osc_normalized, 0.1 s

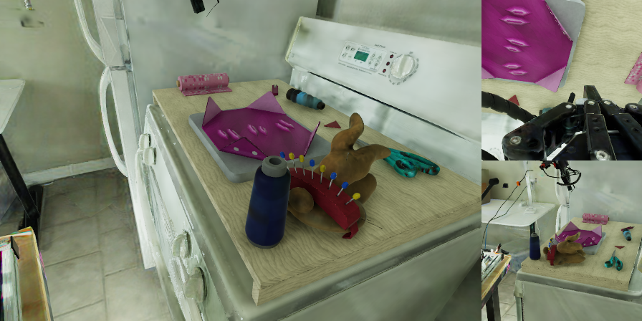R 523 188 314, 35 -1 -94, 3 100 0, 0. Camera 217 -372 348, 52 67 -53, 81 -59 5

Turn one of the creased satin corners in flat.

[-0.016, 0.016, -0.079, 0.002, 0.058, 0.000, 0.99]
